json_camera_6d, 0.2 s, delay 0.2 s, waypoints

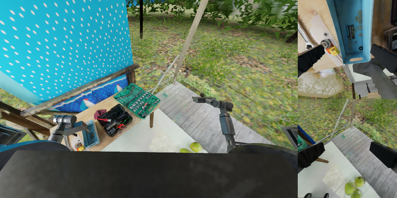R 522 -16 1031, 2 -18 98, 100 -2 -2, 96. L -630 323 913, 0 61 80, 93 -30 23, 96. Base. Camera 1085, 0 -61 -79
{"right": {"position": [0.522, -0.016, 1.031], "rotation": [-0.020, -0.983, -0.181, 1.000, -0.016, -0.021], "gripper": 0.096}, "left": {"position": [-0.630, 0.323, 0.913], "rotation": [-0.377, -0.737, 0.561, 0.926, -0.301, 0.228], "gripper": 0.096}, "base": [0.000, 0.000, 0.000]}

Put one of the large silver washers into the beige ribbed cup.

{"right": {"position": [0.522, -0.013, 1.034], "rotation": [-0.021, -0.983, -0.180, 1.000, -0.017, -0.021], "gripper": 0.096}, "left": {"position": [-0.630, 0.325, 0.916], "rotation": [-0.378, -0.737, 0.560, 0.926, -0.301, 0.229], "gripper": 0.096}, "base": [0.000, 0.000, 0.000]}
